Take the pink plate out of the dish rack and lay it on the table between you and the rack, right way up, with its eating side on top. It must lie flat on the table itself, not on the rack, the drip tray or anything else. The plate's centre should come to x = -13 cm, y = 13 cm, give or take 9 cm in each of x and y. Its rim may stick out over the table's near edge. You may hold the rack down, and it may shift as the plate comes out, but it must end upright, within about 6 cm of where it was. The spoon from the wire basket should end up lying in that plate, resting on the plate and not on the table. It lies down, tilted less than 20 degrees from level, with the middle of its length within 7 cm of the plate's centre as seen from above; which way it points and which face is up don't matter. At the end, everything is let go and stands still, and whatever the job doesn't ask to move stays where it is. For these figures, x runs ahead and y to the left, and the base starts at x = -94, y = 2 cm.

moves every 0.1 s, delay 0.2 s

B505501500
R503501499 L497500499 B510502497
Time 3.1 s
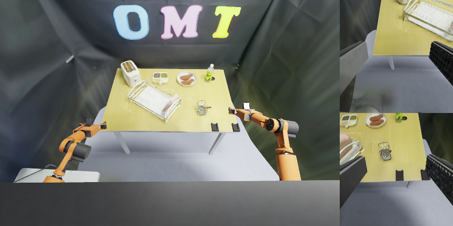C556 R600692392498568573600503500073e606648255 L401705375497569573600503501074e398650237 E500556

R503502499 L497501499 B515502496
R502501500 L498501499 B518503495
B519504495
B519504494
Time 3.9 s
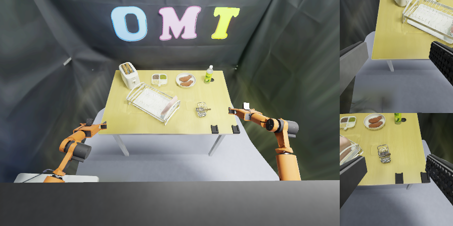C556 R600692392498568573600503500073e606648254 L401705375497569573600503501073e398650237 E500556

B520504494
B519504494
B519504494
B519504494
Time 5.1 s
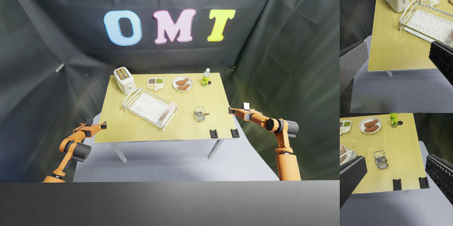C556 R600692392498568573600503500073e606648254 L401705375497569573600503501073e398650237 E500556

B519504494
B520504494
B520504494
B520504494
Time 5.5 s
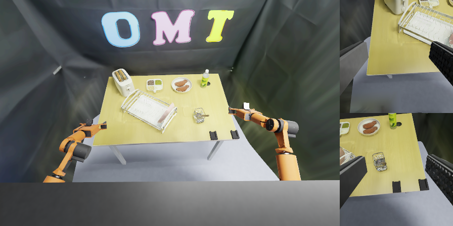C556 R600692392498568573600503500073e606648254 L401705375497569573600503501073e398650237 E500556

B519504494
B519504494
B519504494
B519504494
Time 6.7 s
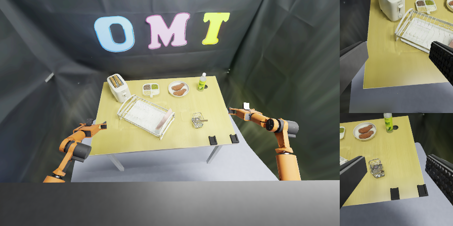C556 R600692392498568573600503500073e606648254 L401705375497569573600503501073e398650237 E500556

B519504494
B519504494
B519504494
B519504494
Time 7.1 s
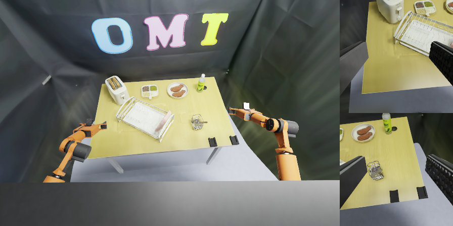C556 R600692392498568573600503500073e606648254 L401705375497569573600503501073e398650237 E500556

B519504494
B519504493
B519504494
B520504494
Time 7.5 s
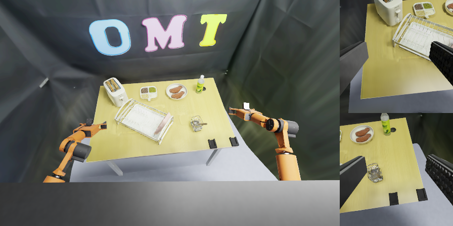C556 R600692392498568573600503500073e606648254 L401705375497569573600503501073e398650237 E500556

B520504494
B520504494
B519505494
B519505494
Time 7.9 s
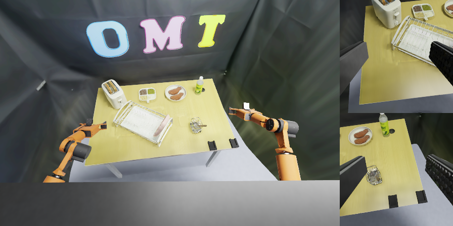C556 R600692392498568573600503500073e606648254 L401705375497569573600503501073e398650237 E500556

B519505494
B519504494
B519504494
B519504494
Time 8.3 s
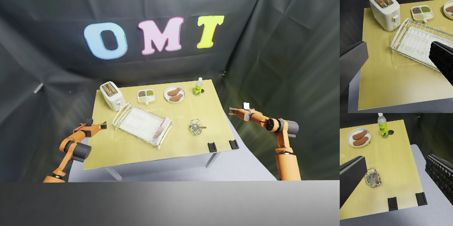C556 R600692392498568573600503500073e606648254 L401705375497569573600503501073e398650237 E500556

B519504494
B520504494
B520504494
B520504494
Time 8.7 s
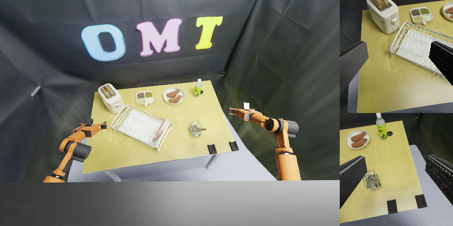C556 R600692392498568573600503500073e606648254 L401705375497569573600503501073e398650237 E500556

B519504494
B519504494
B519504494
B519504494
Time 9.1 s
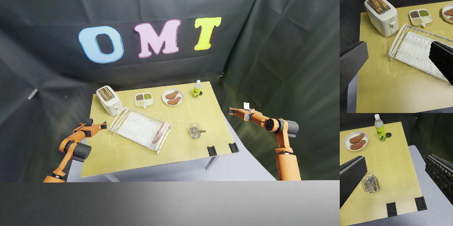C556 R600692392498568573600503500073e606648254 L401705375497569573600503501073e398650237 E500556

B519504493
B519504494
B519504494
B520504494
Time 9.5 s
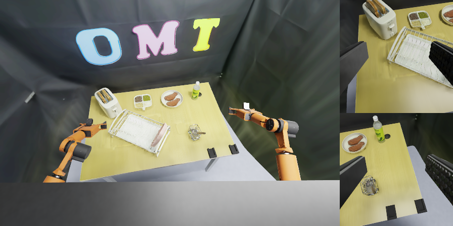C556 R600692392498568573600503500073e606648254 L401705375497569573600503501073e398650237 E500556

B520504494
B520504494
B519504494
B519504494
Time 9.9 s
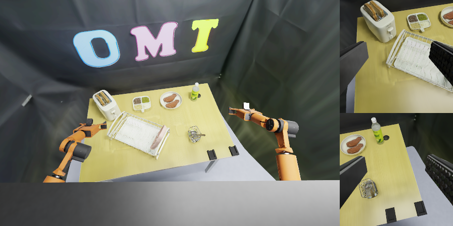C556 R600692392498568573600503500073e606648254 L401705375497569573600503501073e398650237 E500556

B519504494
B519504494
B519504494
B520503494
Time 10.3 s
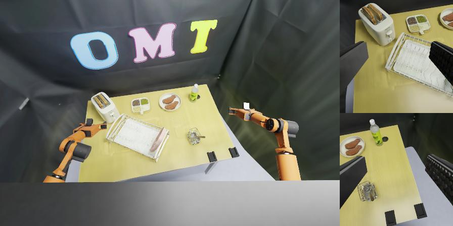C556 R600692392498568573600503500073e606648254 L401705375497569573600503501073e398650237 E500556

B520503494
B520503494
B520503494
B519503494
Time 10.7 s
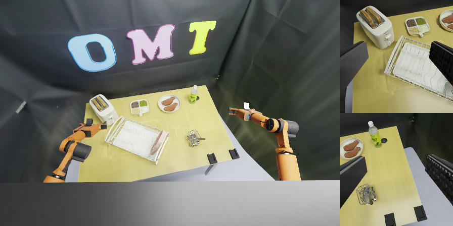C556 R600692392498568573600503500073e606648254 L401705375497569573600503501073e398650237 E500556

B519503494
B519502494
B519502494
B520502493
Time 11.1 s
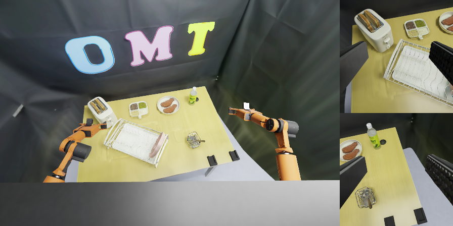C556 R600692392498568573600503500073e606648254 L401705375497569573600503501073e398650237 E500556

B520502494
B520503494
B520503494
B520503494
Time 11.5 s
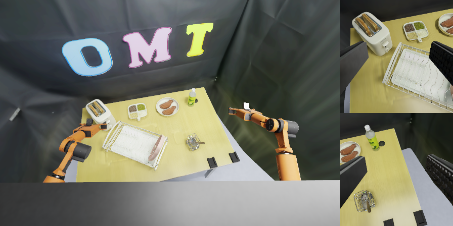C556 R600692392498568573600503500073e606648254 L401705375497569573600503501073e398650237 E500556

B520502494
B520502494
B519502494
B519503494
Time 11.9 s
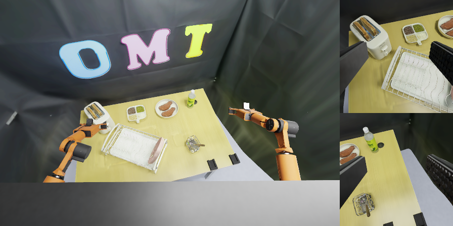C556 R600692392498568573600503500073e606648254 L401705375497569573600503501073e398650237 E500556

B519503494
B520503494
B520502494
B515501495
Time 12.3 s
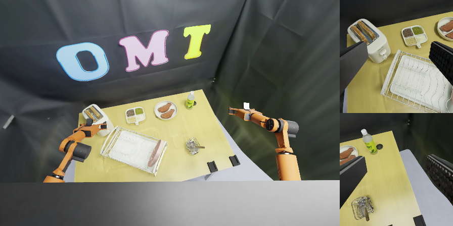C556 R600692392498568573600503500073e606648254 L401705375497569573600503501073e398650237 E500556

B510501497
B505500498
hold
hold
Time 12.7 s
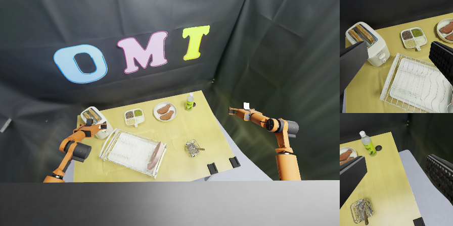C556 R600692392498568573600503500073e606648254 L401705375497569573600503501073e398650237 E500556

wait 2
R498505498499498499500 L504502498499501499500
R495509496498497499500 L509504497497503498500
R491516492496494498500 L517509493494506495500
R487522490494491497500 L523513490493507493500
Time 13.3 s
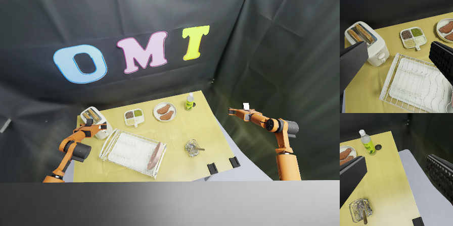C556 R600693391498569573600502501073e607648254 L402706374499570572600502500073e397650237 E500556

R485525488492491496500 L527515489492508493500
R484526488492490496500 L530515488491509492500
R488519491495492497500 L522511491493507494500
R488520490494492497500 L521511491493507494500
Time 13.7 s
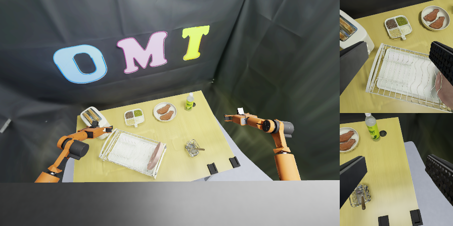C556 R594703386493576565599498514073e609647255 L413711370514576563599491489073e389648241 E500556

R485526488493490497500 L527514489491508492500
R488520491495493498500 L522511491493507494500
R488520491494493497500 L521511492493507494500
R485525488493490496500 L526514489491509493500
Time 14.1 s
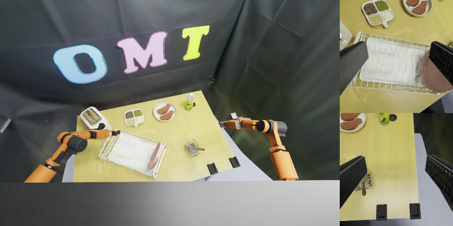C556 R588714381488582555596495528073e609647259 L424716366529581551595479479073e382646248 E500556

R488520491494492497500 L522511491493507494500
R488520491494492497500 L522510492493506494500
R485524489493490497500 L527514489492508492500
R487520490494492497500 L522510492493507494500
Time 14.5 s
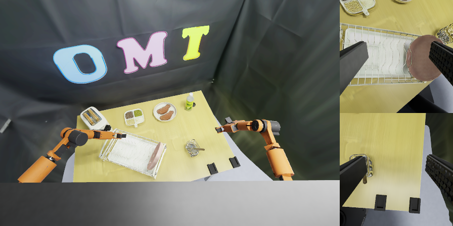C555 R584722377487587547592493539073e609646262 L433721362541583538591468472073e379644255 E500556

R488520491495493497500 L522510491492506494500
R484525488493490497500 L527513489492508492500
R487519491494492497500 L522509493494506494500
R488519492495493497500 L523510492493506494500
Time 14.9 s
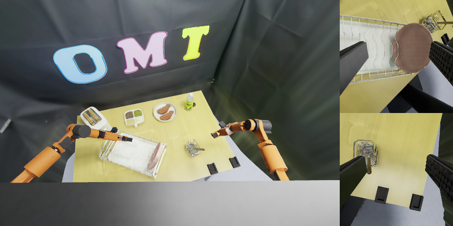C555 R577734371485593534584493554073e606645268 L445728356555581521582454465073e380641266 E500556

R485525489493490497500 L527513489491509492500
R488519492494492497500 L522510491492506493500
R488518492495493497500 L521510492493506494500
R487522490494492497500 L525510492493507494500
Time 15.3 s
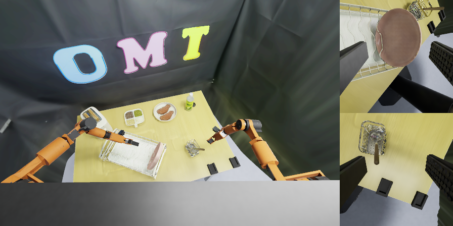C555 R572742367486596524577496564073e601643274 L455732352563577506573443463073e387637279 E500556

R487518492495493497500 L522509493493506494500
R492509497497496499500 L515503498496503496500
R494508497498496499500 L512502497496502497500
R494510496497496498500 L512504497497504497500
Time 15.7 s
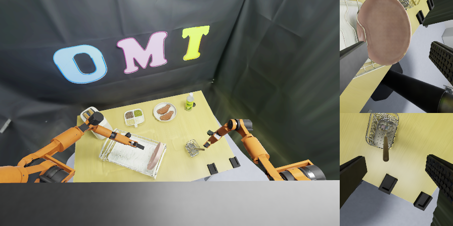C555 R566750363487598515569498572073e596641280 L463736349569572494565434462073e397631293 E500556

R493510495497496499500 L514501500497503497500
R495510497498497499500 L510506497497502497500
R496507497498498499500e500517500 L509502500497502498500e506507510
R497506499 L505504499498502499500
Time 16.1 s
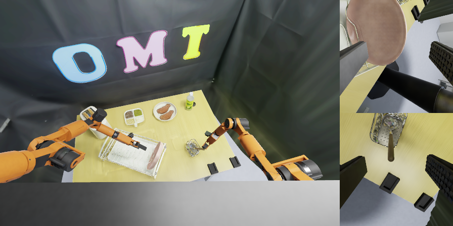C555 R565750362489599511566499575073e594639283 L466736347571569488561431462073e404624302 E500556

R499506498499498499500 L504503498499501499500
R498504498 L505502498499501498500
R498505498499498500500 L505503499499502498500
R498505498 L505504498498502499500
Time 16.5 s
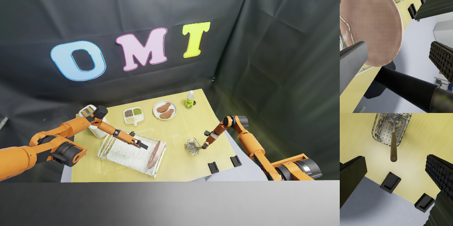C555 R564747361490599509564499577073e594639283 L469732346572567484559428463073e406621305 E500556

R498505499499499499500 L504504499
R499504500e498504502 L502502500
R501501500
hold
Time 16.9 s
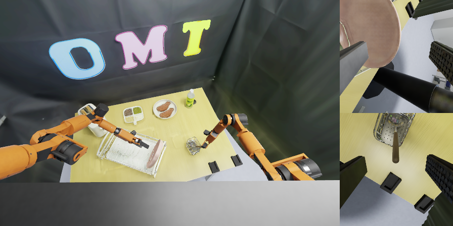C555 R563746360490599508562500578073e594639283 L470729346573566482557427463073e406620306 E500556

hold
hold
hold
L506506499499500498460
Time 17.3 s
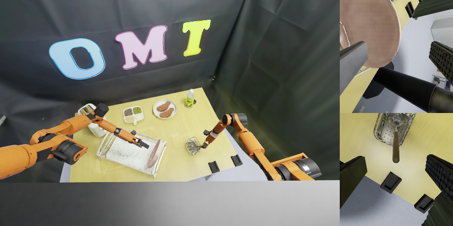C555 R563746360490599508562500578073e594640283 L470729346573566482557427463073e406621306 E500556

L513512497498500495460
R499502501 L520519494499499494470
R501502498 L513514497498501495490
R500497500 L512513497498500496505
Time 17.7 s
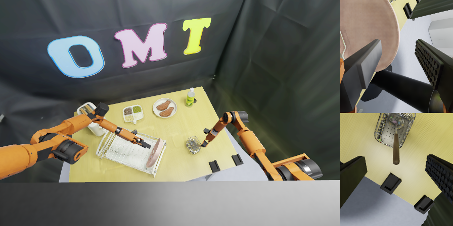C555 R562741361490599508562500579073e595639283 L474727345575563482554424464036e407620306 E500556

R501494500 L509510500498501496500
R500493500 L508510499498501496500
R501492499 L511512498498501497500
R501492499 L513513497499501498500
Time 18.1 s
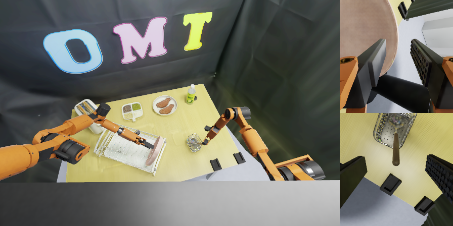C555 R562732361490599508562500579073e597639282 L479721344579557479549420466032e409619306 E500556

R500492499 L512511497499500498500
R500490499 L508507498
R501491499 L507506498
R500491500 L507505499
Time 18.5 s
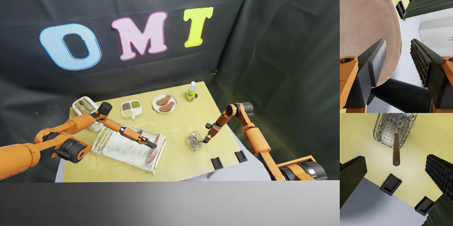C555 R562726361490599508562500579073e598639282 L484719343581555478546418467032e410619306 E500556

R500493500 L505504499
R500497499 L504504499
R500497500 L504503499
R500497500 L504503499
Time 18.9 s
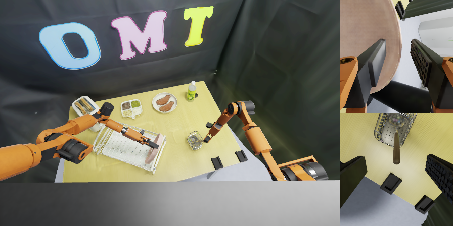C555 R562723360490599508562500579073e598640281 L486719342581554478546418467032e411620306 E500556

L503503499
L504503499
L503503499
L501502500
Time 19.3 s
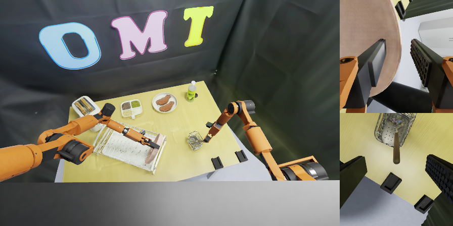C555 R562723360490599508562500579073e598640281 L488720342581555478546418467032e412620306 E500556

hold
hold
hold
hold
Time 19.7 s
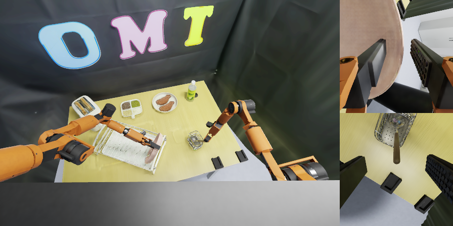C555 R562722360490599508562500579073e598640281 L488720341581554478546418467032e412620306 E500556

L500499500500500500467
L501498499500500500467
L501499499500500500479
L501500499500500500494
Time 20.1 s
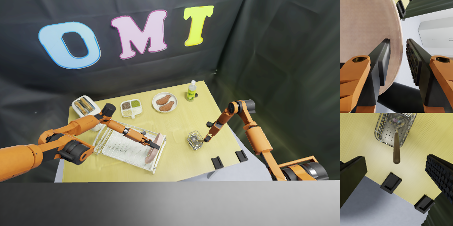C555 R562722360490599508562500579073e599640281 L488719342581554478546418467014e412620306 E500556

L501500499500500500494
L500500500500500500494
L497499501499500497494
L494497502498500495494
R500503500 L488496504497500491494
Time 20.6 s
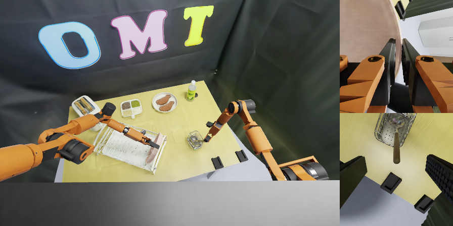C555 R562720360490599508562500579073e599640282 L487717342582553477544417467006e411620306 E500556

L484492504497498490494
L490498504497500493494
R500496500 L490499505497501492494
R500495500 L486496505498498490494
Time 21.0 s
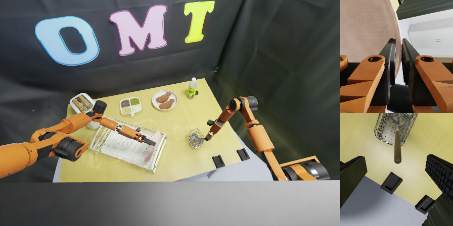C556 R563715360490599508562500579073e599639282 L483708342587543476536411471006e406619307 E500556

R501493500 L490499504497501491494
R501493499 L490500503498500493494
R500492499 L492501504497502493494
R500492499 L490500504498500494494
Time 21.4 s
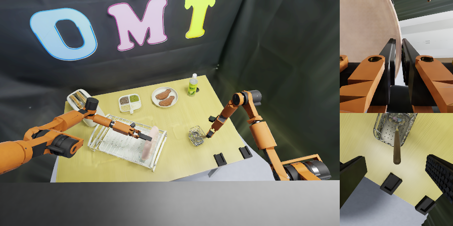C556 R563706360490599508562500579073e600638284 L479696344592532476525407473006e402618307 E500556

R501491500 L493501504497502493494
R501490500 L494500504497502493494
R500490499 L495498503497502493494
R500491499 L500497501498501495494
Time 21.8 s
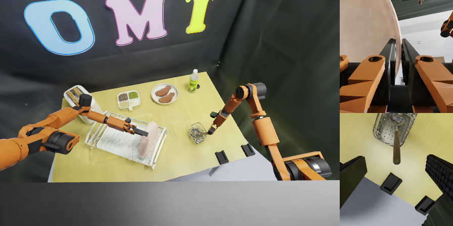C556 R563695360490599508562500579073e600636286 L475683346594522474516404476006e399615309 E500556

R501491499 L505497499
R501489499 L507493498
R500491499 L506491498
R500491499 L505483498500500501494
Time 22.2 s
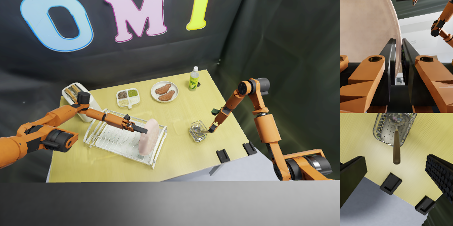C555 R563691360490599508562500579073e600635288 L476679346595517473511403478006e399614309 E500556

R500495500 L504479499
R500498500 L503480502501500503495
L503479499502500504495
R501505499e500504499 L504470497502500505495e472561437
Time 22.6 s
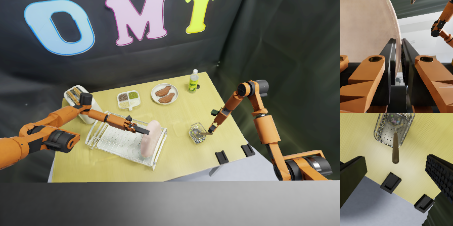C555 R563695361490599508562500578073e600637287 L478680345595518473512403479006e400613311 E500556

R500508500e500508500 L506464497502500506495e459593413
R500506499e501512502 L515461493503502504495e454626395
R500505500e502521505 L517472493504505503495e461650389
R500506500e503529507 L519478500505504499495e471670387
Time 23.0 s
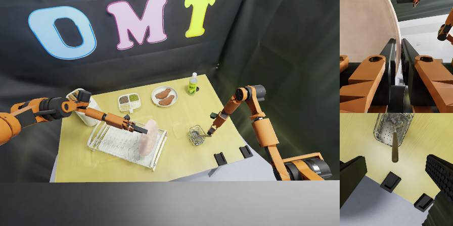C555 R563702361490599508562500578073e600638285 L475681345594526476521405479005e401599319 E500556

R500508499e504538509 L512490505506503500495e479680390
R501509499e505547511 L505499508504500500495e481682395
R500510500e505552512 L499502511503499501495e485678402
R500512500e504549511 L492500520505498503494e495663412
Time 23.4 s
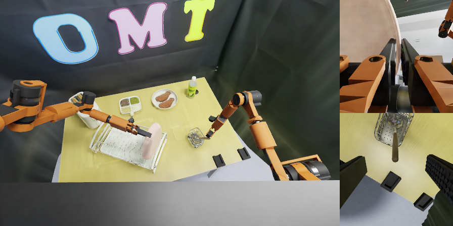C556 R563708361490599508562500578073e600639283 L481681341593525472519404478006e395603314 E500556

R501508500e504540510 L482499529508497505494e509638425
Re504530509 L475497538510494506495e516609441
R500497500e503521508 L467503539508492509495e514579457
R500495500e502512506 L467507532505490509495e505548472
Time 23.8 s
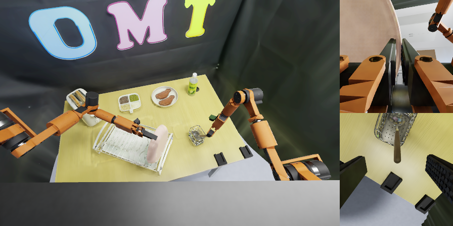C556 R563702360490599508562500579073e600637284 L489669336592519465511403477005e389620299 E500556

R500493500 L484507511502495504495e498520489
R500490499 L498502500
R501492499
R501494500
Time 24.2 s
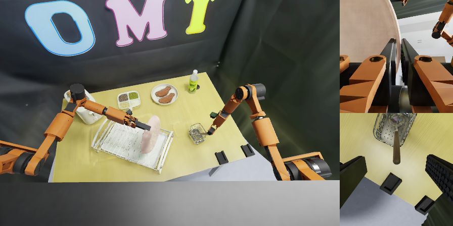C556 R563698360491599508562500579073e600637286 L480667344593528474521405476005e392629291 E500556

R500496500
R500497500
hold
hold
